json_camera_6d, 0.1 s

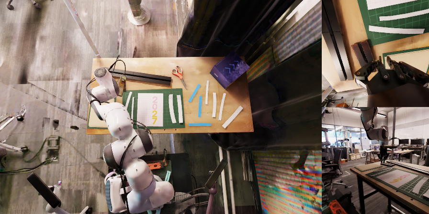R -337 -94 1315, -3 31 95, -20 93 -31, 20. Camera 1308, 0 -24 -97
{"arm": {"position": [-0.337, -0.094, 1.315], "rotation": [0.979, 0.201, -0.031, -0.201, 0.930, -0.307], "gripper": 0.020}}

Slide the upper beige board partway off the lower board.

{"arm": {"position": [-0.367, -0.099, 1.307], "rotation": [0.990, 0.138, -0.036, -0.142, 0.941, -0.306], "gripper": 0.020}}
